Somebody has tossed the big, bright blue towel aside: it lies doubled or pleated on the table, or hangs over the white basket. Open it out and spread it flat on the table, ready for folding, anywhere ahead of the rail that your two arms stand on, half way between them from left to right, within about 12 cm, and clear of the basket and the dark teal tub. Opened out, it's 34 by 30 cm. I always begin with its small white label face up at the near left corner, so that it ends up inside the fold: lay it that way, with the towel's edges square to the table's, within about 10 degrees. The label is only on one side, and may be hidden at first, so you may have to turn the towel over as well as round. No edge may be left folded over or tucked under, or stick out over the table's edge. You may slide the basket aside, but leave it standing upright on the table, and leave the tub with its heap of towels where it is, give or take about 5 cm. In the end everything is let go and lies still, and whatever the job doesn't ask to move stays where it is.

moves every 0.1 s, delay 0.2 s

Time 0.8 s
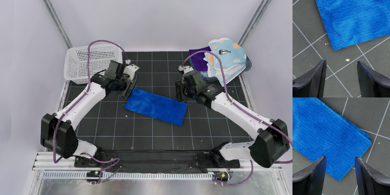C560 R541697371476575561595504532042 L474696374534582547580502440043

R504518510492466484500 L511519531497545514500
R504518510492466484500 L511519531497544514500
R504519510492466488500 L512520529496545510500
R505519509492466492500 L511522527494545506500
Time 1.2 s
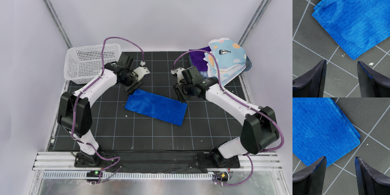C560 R544704373476585547584494554042 L477705382533589532555510417043

R505519509491467495500 L511523525492546502500
R505519510491467497500 L510523525491546500500
R502519510491466498500 L510524522490546500500
R502520509491466498500 L511523519489546500500
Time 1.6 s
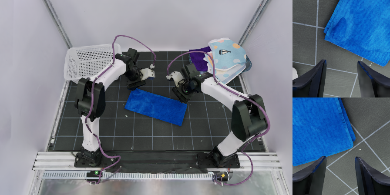C560 R547714376474592528563494578042 L480714395532594513512509401043

R500511505494474500500 L509514506490534499500
R498502502496482501500 L504505493491522498500
R497494499499489502500 L499497482492512497500
R496491501500493503500 L500490485494507496500
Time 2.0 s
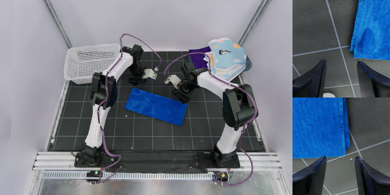C560 R549722378472595512541500591042 L483723406530595497476505403043

R497492501500496502500 L502489490496504495500
R497492501500497502500 L502489492496502495500
R497493502 L502490494497501496500
R498495501 L503491497499500497500
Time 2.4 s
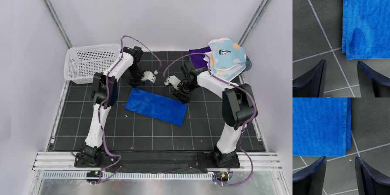C560 R548722378470595510535501594042 L482724403529595490469500405043

R500498500 L503494498
R500499499 L502497499
L501497500
L501497501
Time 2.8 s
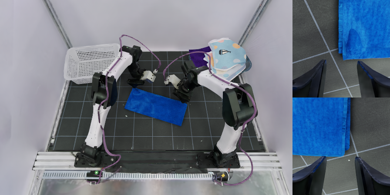C560 R548720378469594510533501594042 L483722402532594488468498405043

L500497501
L500497501
L500497501
L500497501
L500498501
L500498501
L500498501
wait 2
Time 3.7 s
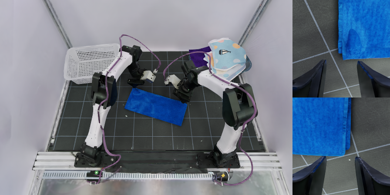C560 R548720378469595510533501594042 L483722402533594488468499405043

L499502500
L499503499
R501508501 L499510498
R502515503 L498516497
R502516502 L498516498
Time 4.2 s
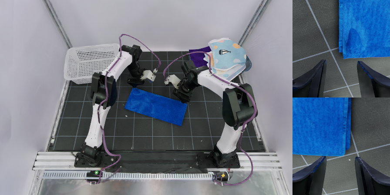C560 R548720378469595510533501594042 L483721402533594488468499405043

R502521502499500500494 L499515501500500500493
R503525500498500500494 L500513503502500500493
R504528499498500499495 L500514502501500500495
R504526499 L500513501
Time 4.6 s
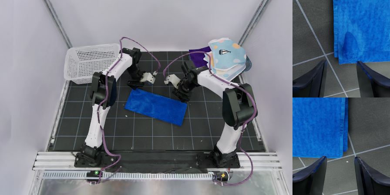C560 R547721379468594511533500594039 L483725400532594487468498405039

R503523499 L500510503
R502521499 L501511503
R503522498 L500514501
R503524497 L500515500
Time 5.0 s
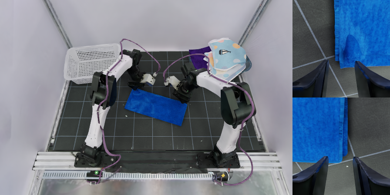C560 R548725380468594511534500594037 L483728401532594488468499405036

R503521497 L499513500
R503518498 L499510500
R503515498 L499508500
R503514497 L500507499
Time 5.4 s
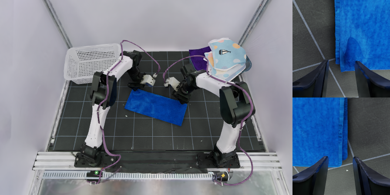C560 R548727380468594511534500594037 L483730401533594488468499405036

R503514497 L499508499
R503514496 L499508499
R503513496 L499507499
R503508497 L499506498
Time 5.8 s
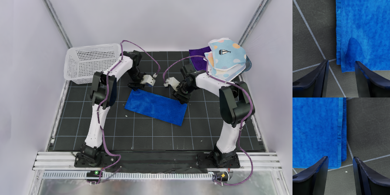C560 R548728380468594511534500594037 L483730401533594489468500405036

R502502500 L499506498
R500499502 L499506499
R500498501 L499504500
L500504500
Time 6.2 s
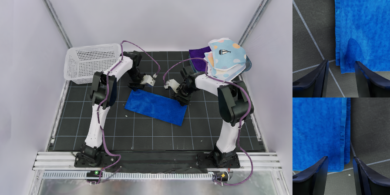C560 R548731379469595509534502594037 L483731401533594488468499405036

L500504500
L500504500
L499503500
L499503500
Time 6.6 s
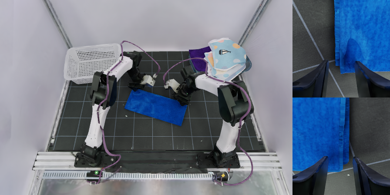C560 R548731379469595509534502594037 L483731401533594488468499405036

L500503500
L500503500
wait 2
L500498501
L500498501
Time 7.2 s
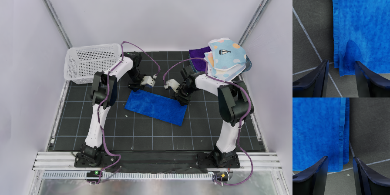C560 R548731379469595509534502594037 L483732400532594487468498405036

L500498501
L500498501
L500498501
L500498501
R500499500500500500463 L500497501501500500464
R500499500500500500463 L500496501501500500464
R500499500500500500476 L501496501501500499476
R500499501500500500492 L500496501501500499492
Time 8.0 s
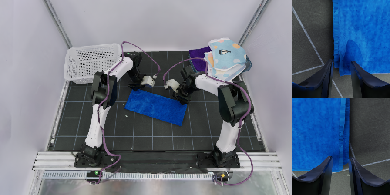C560 R548731379469595509534502594017 L482732401532594487468498405017

R499499501500500500492 L500496501501500499492
R499499501500500500492 L500496500500500500492
R499499502 L500496500
R499499502 L501496500
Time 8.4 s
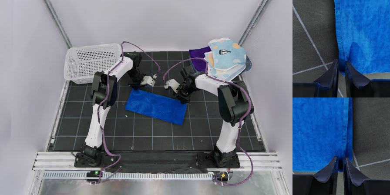C560 R548731379469595509534502594009 L483732401532594488468498405009

R500499502 L501497501
R499499502 L501497501
R499499502 L500497500
R499499502 L500498500
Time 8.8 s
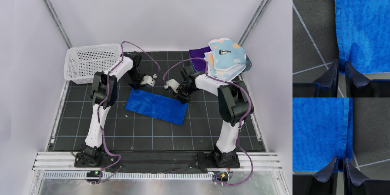C560 R548731379469595509534502594009 L483732401532594488468499405009

hold
hold
hold
hold
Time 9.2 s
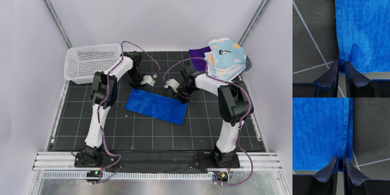C560 R548731379469595509534502594009 L483732401532594488468499405009

hold
hold
hold
hold
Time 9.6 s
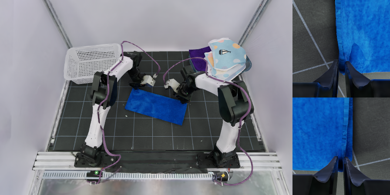C560 R548731379469595509534502594009 L483732401532594488468499405009

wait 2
R500492499496500502492 L499492498496500501492
R499482497492500503492 L499484497493500502492
R498473494488500505492 L498476493490500503492
R497470488484500506492 L496480485487500504492
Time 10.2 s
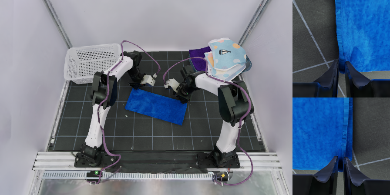C560 R548730379469595508534503594009 L483729402532594488468499405009

R496481482485499506492 L495494480487501504492
R496493480487499505492 L495504480488500503492
R497501482491499503492 L496511483490500502492
R497503487493500503492 L498513488492500501492
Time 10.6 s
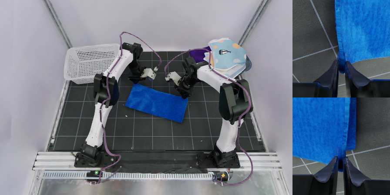C560 R548721381466594502534510593009 L483719403530594486468496405009

R498503491495500502492 L500513492494500500492
R498503492496500502492 L501513493495500500492
R499503494497500502492 L501512494495500500492
R499502495 L502509495496500500492
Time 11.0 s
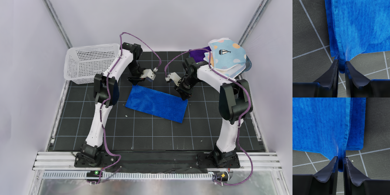C560 R548720379465594498534514593009 L482720400529594482468492405009

R500502496 L501506496497500499492
R500502497 L502502497
R500503498 L501500498
R500503498 L502500498
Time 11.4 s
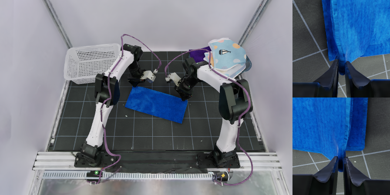C560 R547720378464593497534516593009 L481722399528594479469489406009

R500502498 L502499498
L502498499
L502498499
L502497501
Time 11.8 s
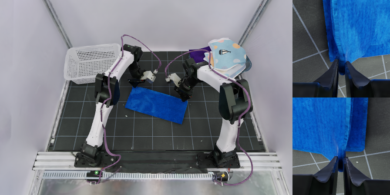C560 R547721377463593496533518593009 L482723399528594478469488406009

L501497501
L501496501
L501496501
R500504512504499498492 L501500510503499499492
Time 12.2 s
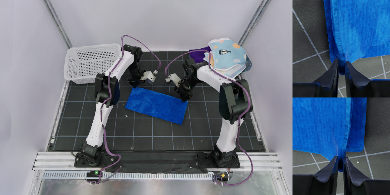C560 R548721377463593495534518593009 L482724398528593478469487406009

R501508523507497497492 L500505518506498498492
R501512534510496496492 L499508526508496498492
R501513545514495496492 L499512534510496497492
R501507555517495495492 L498513539512495497492
R501501561520494495492 L498514544514494497492
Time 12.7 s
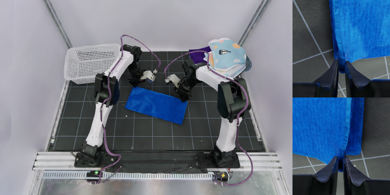C560 R548725379464593495532517593009 L482724401530593480469490405009

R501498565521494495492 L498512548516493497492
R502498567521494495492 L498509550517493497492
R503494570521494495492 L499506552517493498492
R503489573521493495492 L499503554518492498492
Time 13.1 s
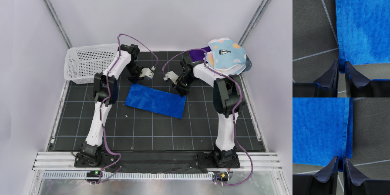C560 R547728391467594504527506596009 L481726409535593490474499403009

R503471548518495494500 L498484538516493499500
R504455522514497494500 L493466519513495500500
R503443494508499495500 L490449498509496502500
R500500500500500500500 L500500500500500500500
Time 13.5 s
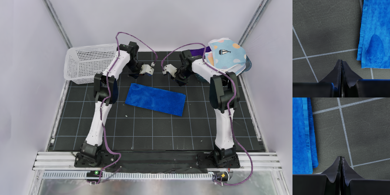C560 R547727407467593516522491597000 L482727418539592501478510403000

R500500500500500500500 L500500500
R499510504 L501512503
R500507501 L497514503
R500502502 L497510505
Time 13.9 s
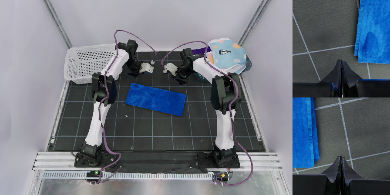C560 R547724406467593516521490597000 L482722416541591502479511403000

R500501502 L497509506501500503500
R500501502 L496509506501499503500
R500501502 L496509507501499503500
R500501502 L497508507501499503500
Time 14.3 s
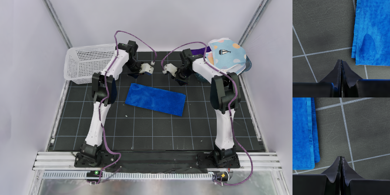C560 R547725406467593516521491597000 L483723416541591500479510403000

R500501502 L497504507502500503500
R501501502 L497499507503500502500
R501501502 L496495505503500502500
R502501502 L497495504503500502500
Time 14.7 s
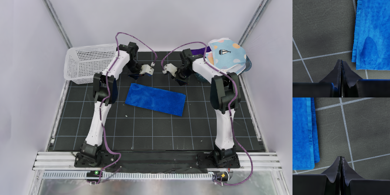C560 R547725406467593516521491597000 L483726416540592499479508403000

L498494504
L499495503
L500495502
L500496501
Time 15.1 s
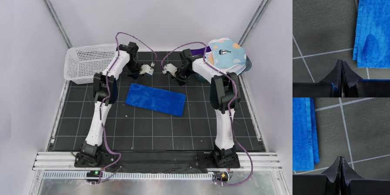C560 R547725406467593516521491597000 L482726417538592500479509403000

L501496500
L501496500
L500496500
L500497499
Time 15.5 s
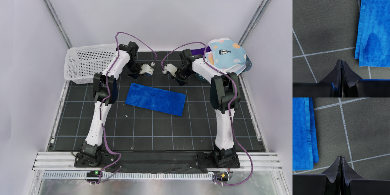C560 R547725406468593516521491597000 L482726417538592501479510403000

R498497500500500500514 L492479490501493498522
R496496500500500500508 L484462481501486497522
R495494499500500500511 L476446473501479496540
R493493499 L473432478504475494523
R491492498500500500510 L471436479505472494538
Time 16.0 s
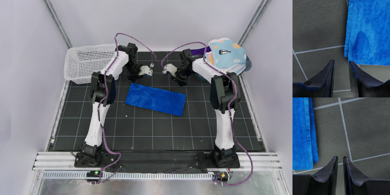C560 R547725406468594516521491597009 L479723412538593500483507402023

R489491497500500500508 L470449474501472494524
R488491496500500500512 L470463469498472495538
R488490496499501501507 L470468469497472495523
R486490495497502501511 L467476466498470494516
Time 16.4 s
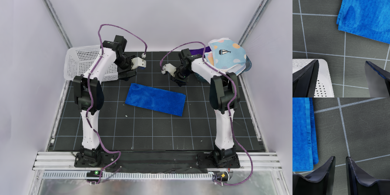C560 R546725406469593517520489597019 L471701405541590516507514401067

R483489494495504501507 L465481465500468492500
R479491492492505500510 L462487463501466491500
R477495488490505500506 L462488465502465491500
R477498486489505499510 L463488468503465490500
